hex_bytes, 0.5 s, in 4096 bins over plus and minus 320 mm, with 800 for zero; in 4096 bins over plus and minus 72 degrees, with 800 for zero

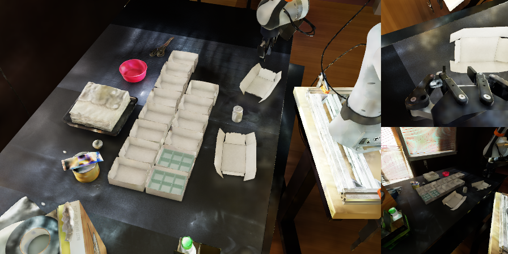R 320 817 1102, 4 100 2, -58 4 -82, 54. Camera 916, 0 76 65, 100 0 0

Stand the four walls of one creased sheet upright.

7F980880380A80180B634
